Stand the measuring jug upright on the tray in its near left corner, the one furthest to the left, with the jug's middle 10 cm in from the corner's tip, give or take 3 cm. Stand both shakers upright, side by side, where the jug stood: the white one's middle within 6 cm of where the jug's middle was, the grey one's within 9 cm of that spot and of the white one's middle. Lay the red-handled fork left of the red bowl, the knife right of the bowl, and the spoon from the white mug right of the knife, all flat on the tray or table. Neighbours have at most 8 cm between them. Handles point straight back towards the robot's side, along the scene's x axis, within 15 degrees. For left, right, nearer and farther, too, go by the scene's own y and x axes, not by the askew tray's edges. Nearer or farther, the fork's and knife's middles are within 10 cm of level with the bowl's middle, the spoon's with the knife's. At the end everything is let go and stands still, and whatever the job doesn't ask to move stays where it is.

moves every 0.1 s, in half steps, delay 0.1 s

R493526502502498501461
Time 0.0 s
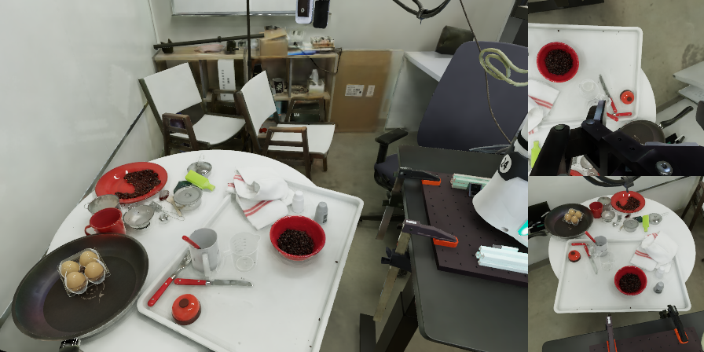C537 R517527368497597476461477411084e634444359

R486554504504494501461
R479580506506490502463
R475596504508488501473
R473600506510488501482
R473600506510486501491
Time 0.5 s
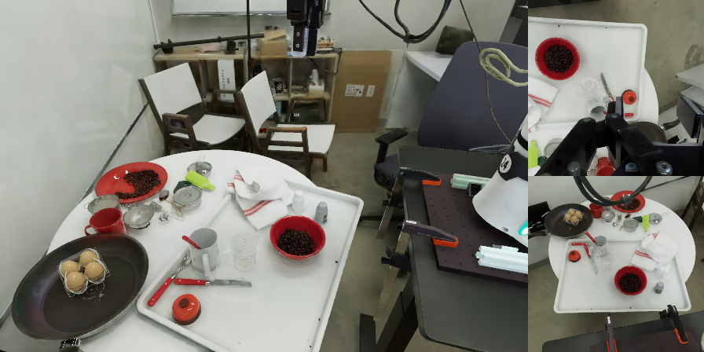C537 R514539369497598478464479409044e629444360

R474598508510486501500
R476596509510486501500
R476596509512486502500
R474594508511486504500
R474594508511486504500
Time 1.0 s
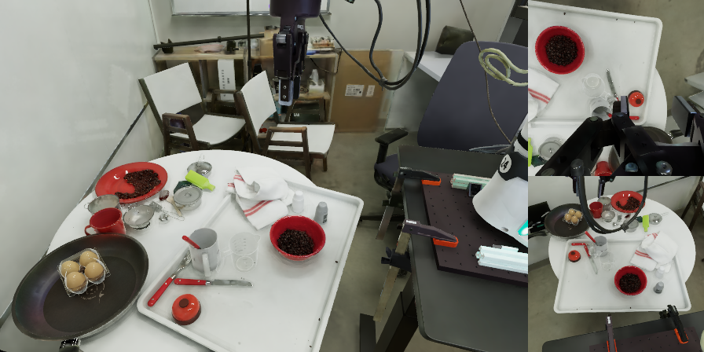C537 R509557370498599483470483406044e618444362

R474594508510486501500
R474596508510486501500
R472596508510486501500
R472598508510484501500
R473596506510484501500
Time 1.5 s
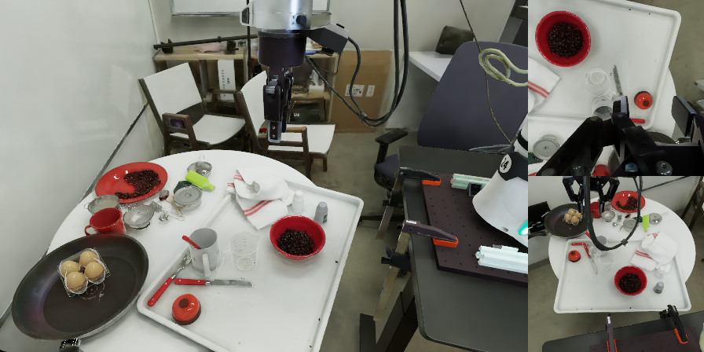C537 R505575371498599488477488403044e605446364

R470596507510484501500
R468594506510486501500
R466594508508486501500
R464594507508486501500
R462596506508486501500
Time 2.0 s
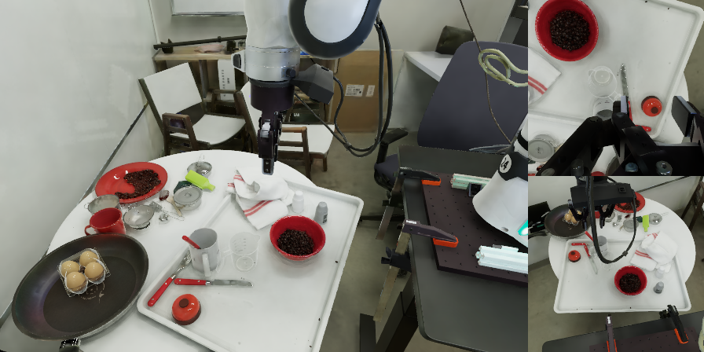C537 R502592372499600493483493402044e591451366

R460596508508486501500
R460596508508486501500
R459596510508486501500
R460598512510486501500
R460598512511486499500
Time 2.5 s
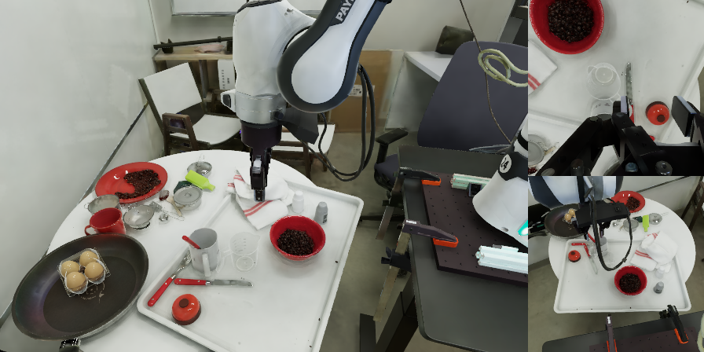C537 R497609373499600497491497400044e576460367

R462600513511486499500
R462598513511488499500
R462600513510490501500
R462600513510490501500
R465600511508490501500
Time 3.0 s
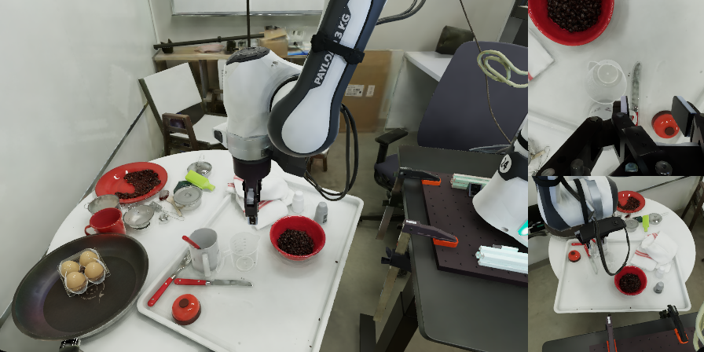C537 R493627374500600502499502400044e563471367

R465598511508492501500
R469572511508494501500
R473564512508494503500
R475556511508496503500
R478552510506496502500
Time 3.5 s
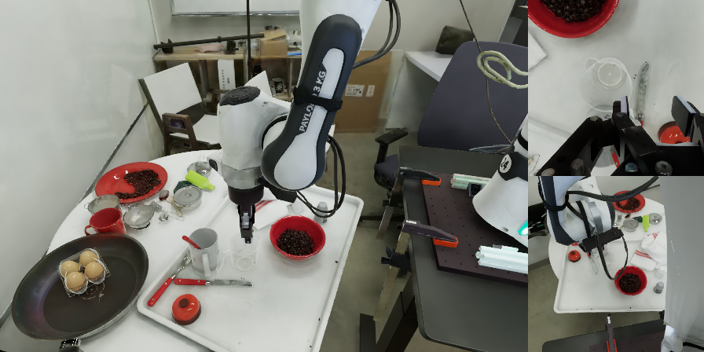C537 R490641375501600504503504400044e554483366

R480544508506498502500
R482538509
R485532508
R487526508
R489524507
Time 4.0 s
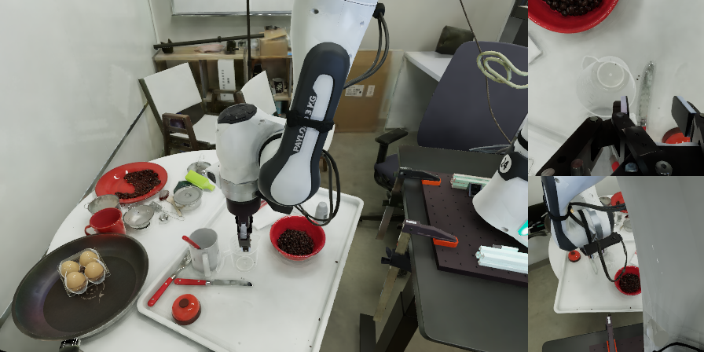C537 R489648375501600505503505400044e551489366

R489522507504498501500
R489522507
R489520507
R491514508
R492510506
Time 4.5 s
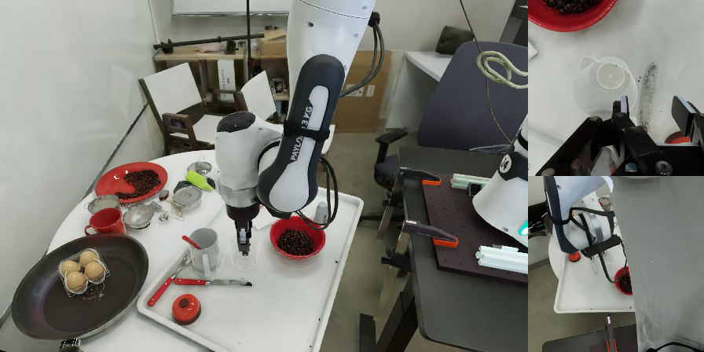C537 R488651376501600505504505400044e550492366

R492504506
R492502506
R494500506
R494500506
R496500505
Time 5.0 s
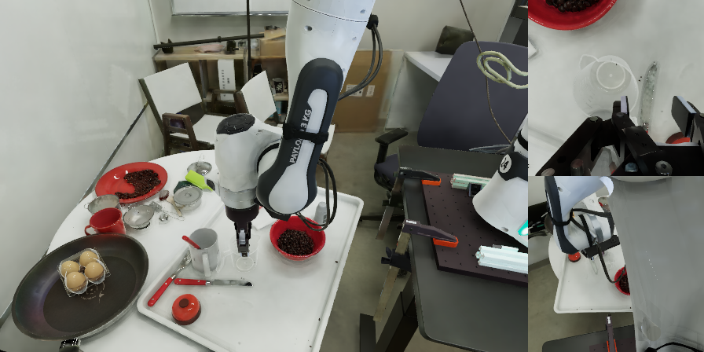C537 R488652376500600506504506400044e549493366

R497502503
hold
hold
hold
hold
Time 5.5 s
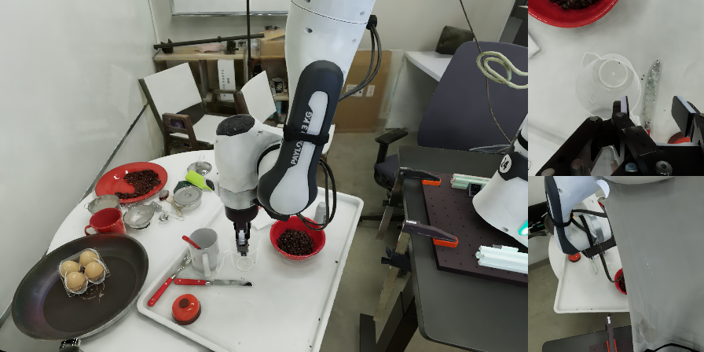C537 R487652376500600507504507400044e549494365

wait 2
R499522504
R497542509500504500500
R495548509
R495554509
R494550506
R492544506
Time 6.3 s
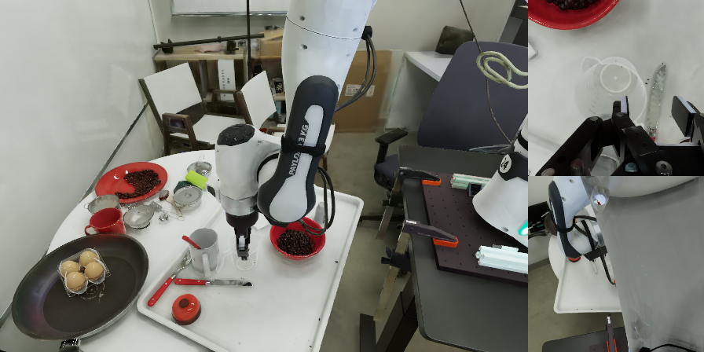C537 R487659378500600507503507400044e547499366

R492536506
R492526504
R494522504
R497520503
R497520503
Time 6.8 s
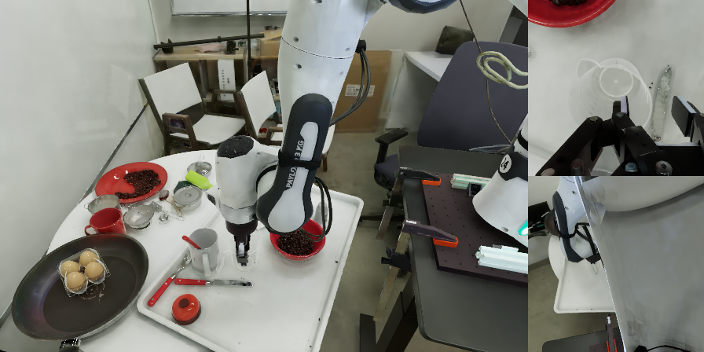C537 R487664378500600508503508400044e545504366

R497520503
R497518503
R497514503
R499508502
R499504502
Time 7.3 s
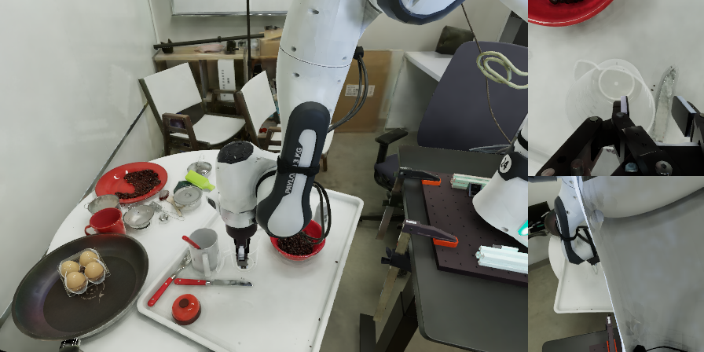C537 R487667379500600508503508400044e545507366

hold
hold
hold
hold
hold
R499500496
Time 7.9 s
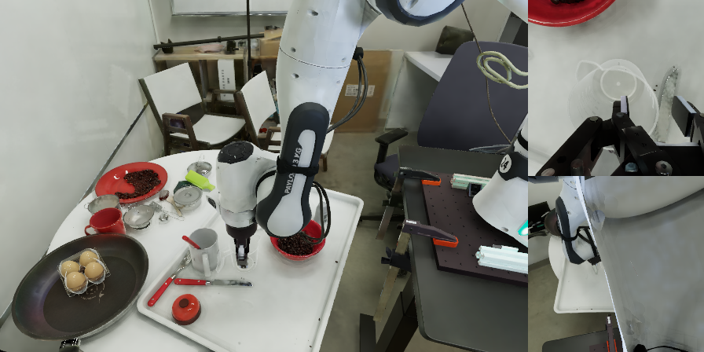C537 R487667380500600508503508400044e545507366

R500500494
R500500494
hold
hold
hold
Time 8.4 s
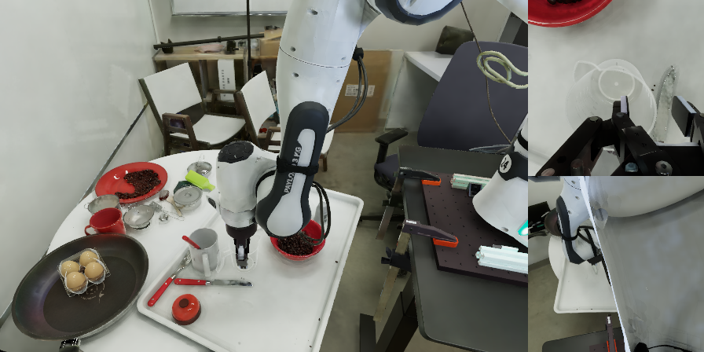C537 R487667379500600507502507400044e545507367

hold
R500500500500500500460
R500500500500500500460
R500500500500500500460
R500500500500500500467
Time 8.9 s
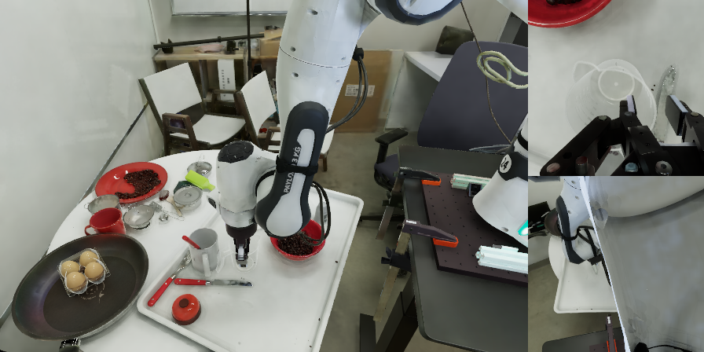C537 R487667379500600507502507400023e545507367

R500500500500500500477
R500500500500500500486
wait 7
R500484500
R500468500
R508452484500508500496
R516438465500518500496
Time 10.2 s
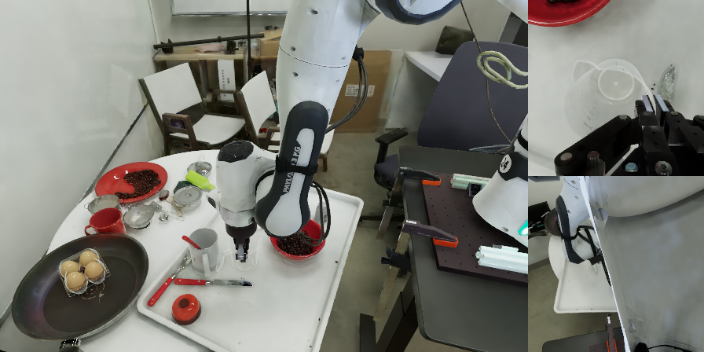C537 R486666379499600507501507400004e545506366

R530442440501530498496
R544450420501540498496
R552462408501546496496
R556470407503548497496
R554476415503550497496
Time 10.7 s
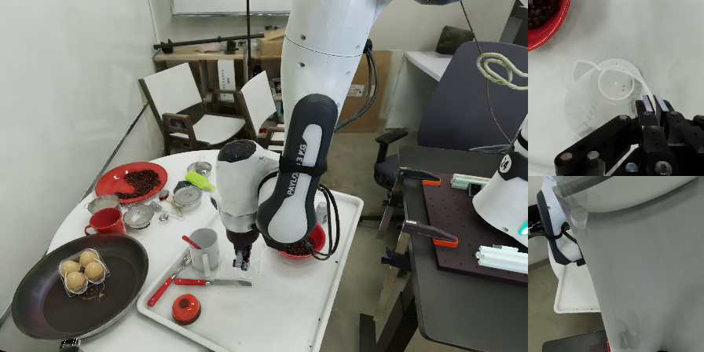C537 R490661364501600504480504402004e546501358

R552478420504552499496
R549478423504552499496
R548478425504552499496
R546478425504552499496
R544478424504552499496
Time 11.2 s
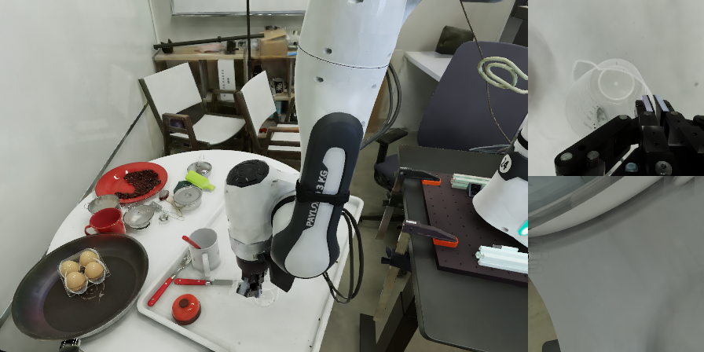C537 R497662347503600503452504412004e549499345

R544478424506550500496
R544480424506550500496
R544482426507548498496
R538486435505546497496
R533486450505538497496
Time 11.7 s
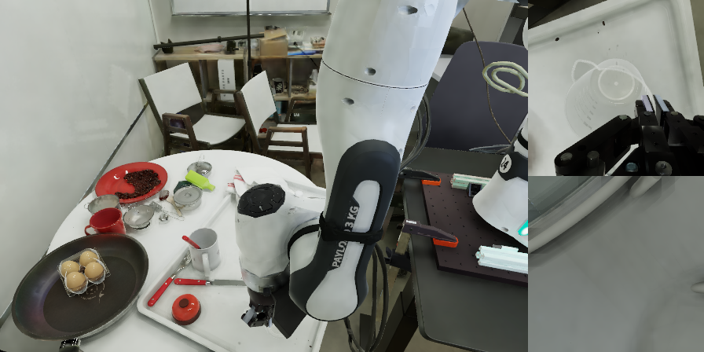C537 R504662331505600503429505430004e552498334

R526496466505530497496
R521502480505524497496
R519508487505520497496
R515512492505516497496
R509510497505512497496
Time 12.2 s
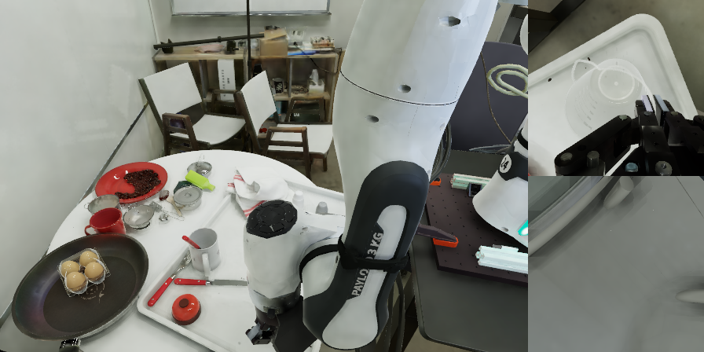C537 R508663325505600503421506440004e554499329

R504512499504510499496
R500512500503508499496
R497516501503506499496
R496518501
R496518501
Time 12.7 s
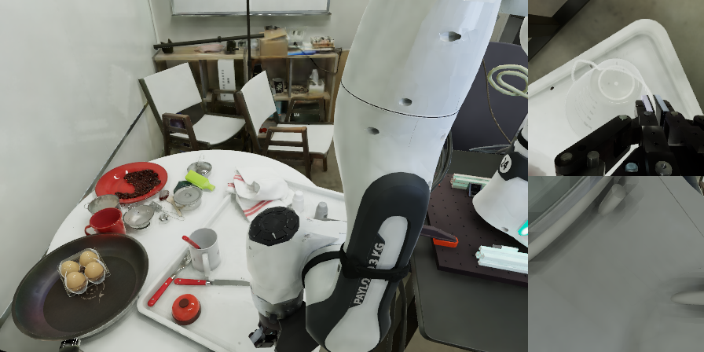C537 R509665325506600503419507441004e554501328

R496512499
R496506499
R496502499
hold
hold
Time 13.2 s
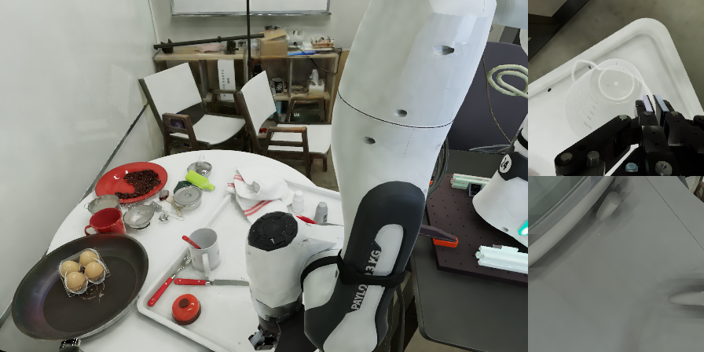C537 R508667325506600503419507442004e553502327

hold
hold
hold
hold
hold
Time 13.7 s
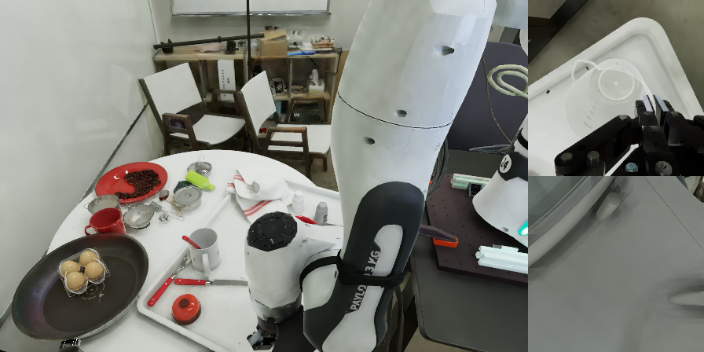C537 R508667324506600503418507443004e553502327

hold
hold
hold
hold
hold
hold
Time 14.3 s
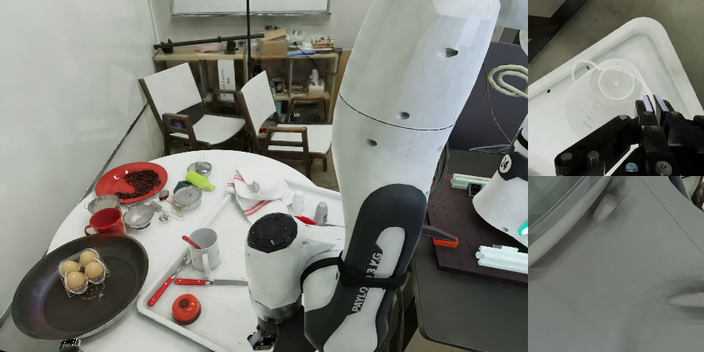C537 R508667325506600504418507443004e554503327

R500498500500498500540
R500498500500498500540
R500498500500500500540
R500498500500500500540
R498466499500500500533
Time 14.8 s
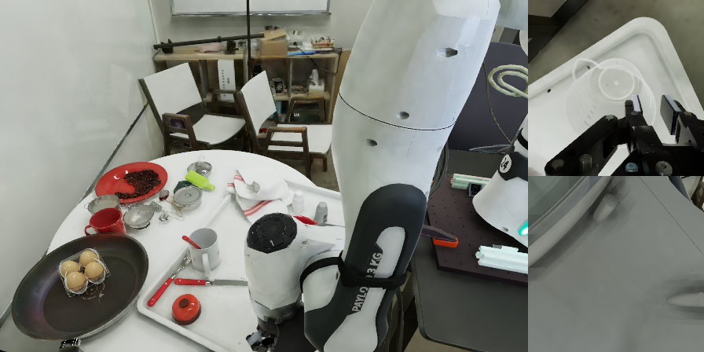C537 R508667325506600504418508443031e554502327

R497436497500500500524
R503428524500500500516
R515428551500502500507
R527444578
R534462594498500499500
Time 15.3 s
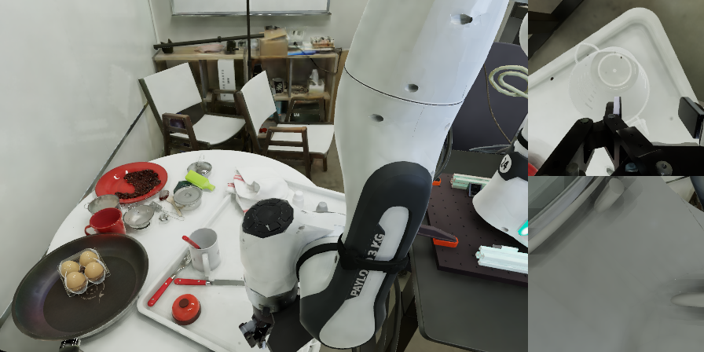C537 R506660329506600505417508444056e555497329

R532472599
R526478599495498503500
R524480592494496504500
R522482585494496506500
R523482583494496506500
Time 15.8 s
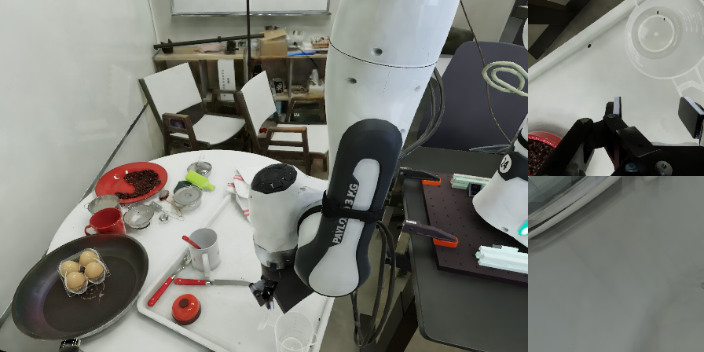C537 R511658348507600505417509445056e552493340

R522480581496496507500
R522480581496496507500
R519480582496496507500
R519480582496496507500
R518480584496496507500
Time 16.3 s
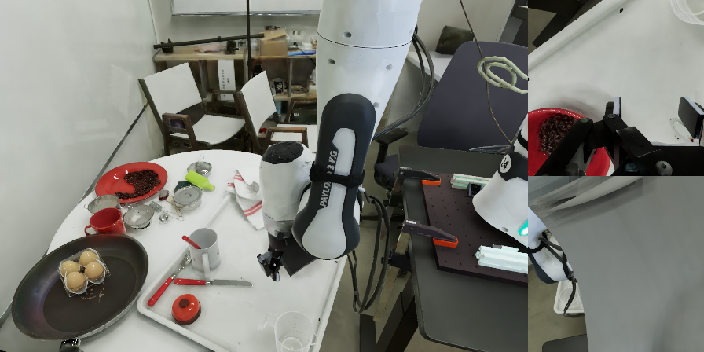C537 R514658365507600504416508446056e550491353

R518480584496496507500
R517480582496496507500
R517480582496496507500
R515480581497496508500
R515482581497496508500
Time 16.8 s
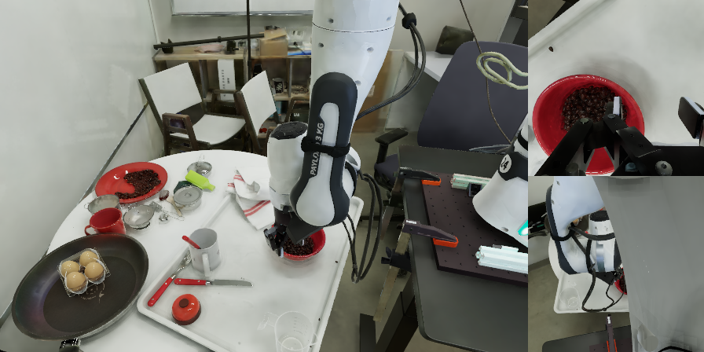C537 R517657382506600503416507446056e550491366

R515482581497496508500
R515482583497496508500
R515482583497496508500
R514482585497496509500
R512482584497496509500
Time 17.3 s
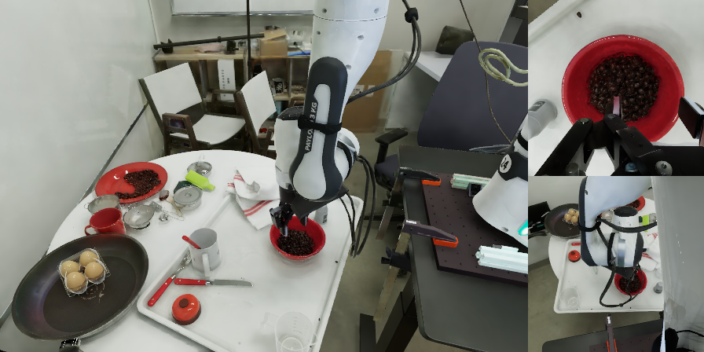C537 R521657399506600502416506447056e552490378

R510484583497496509500
R506484584497496508500
R504486583497496508500
R504486583497496508500
R506488584497496508500
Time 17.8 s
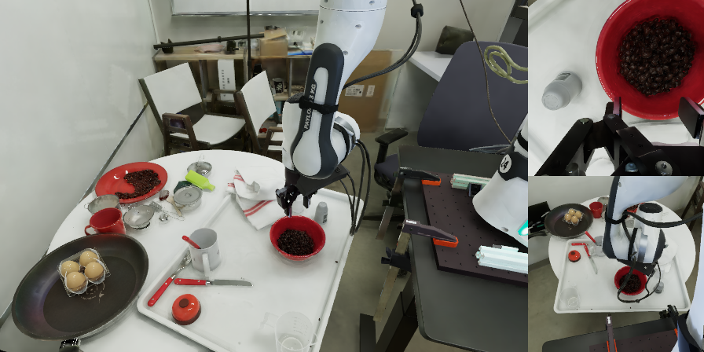C537 R524656416504600502415504447056e556490390

R508490585496498505500
R508492585496498505500
R506496582496496505500
R502498558496496505500
R501502549497496503500
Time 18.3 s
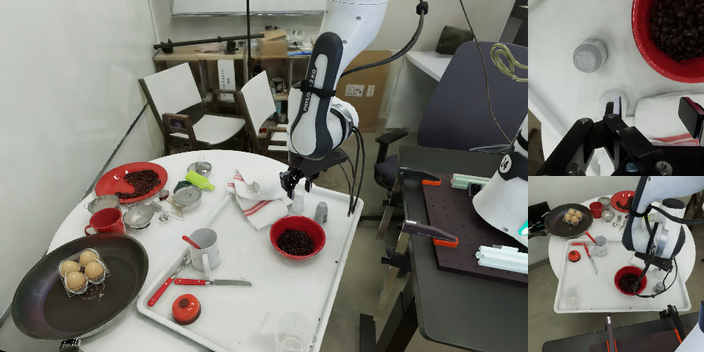C537 R527654433502600502415503448056e561490399

R499506542497496503500
R498508539497496503500
R498508537497496503500
R499510534497496503500
R498512527497496503500
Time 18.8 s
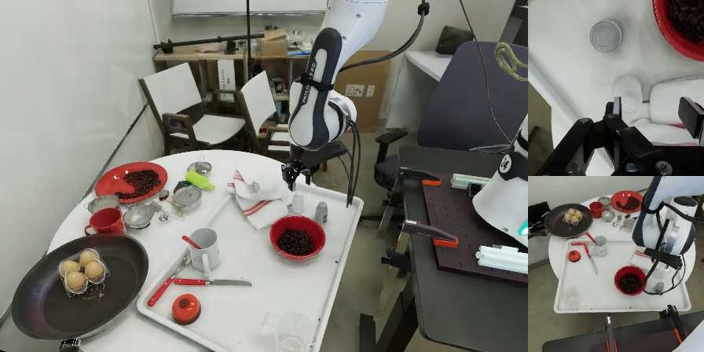C537 R528655440502600501415502448056e563491404

R497512522497496503500
R496514520497496503500
R494514517499496504500
R494514517499496504500
R495512515499496504500
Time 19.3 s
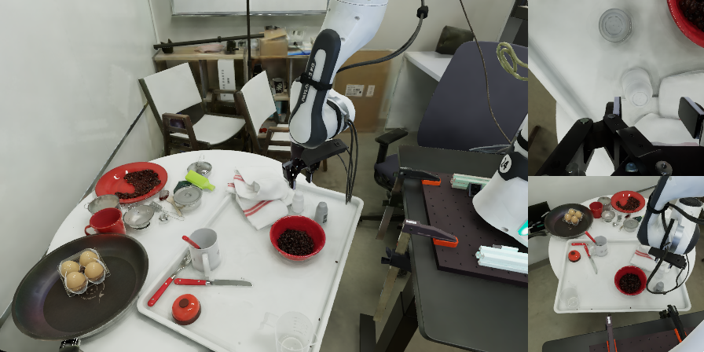C537 R529656444502600501415502448056e564493406

R494508511499496504500
R495506509497496503500
R494504504497494503500
R495502503497494503500
R493502502499496504500
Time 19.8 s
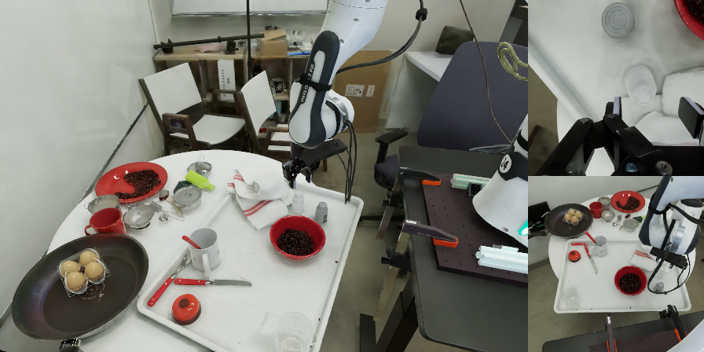C537 R529657445502600501415502448056e564494407

R494502500499496504500
R494502500
R496502501
hold
hold
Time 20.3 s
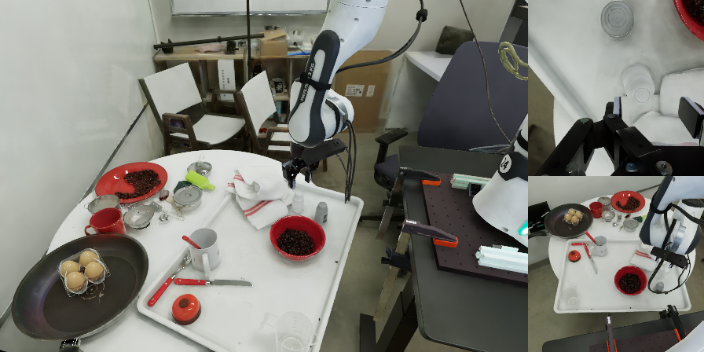C537 R529657445501600500416501446056e565494408

hold
hold
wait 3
R501528503
R501548504
R503554505
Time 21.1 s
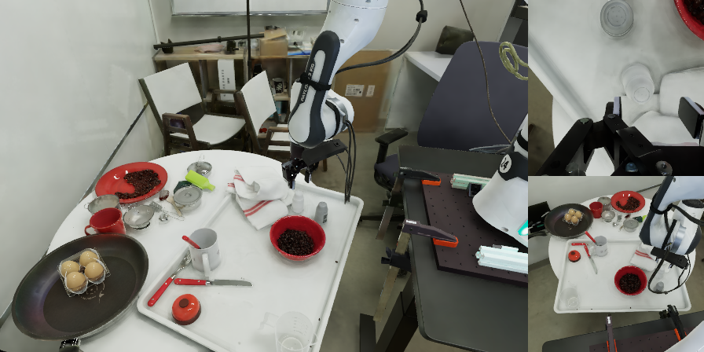C537 R529659445501600500416501446056e564496409

R500558506
R498554506
R496546507
R496538507
R496528507
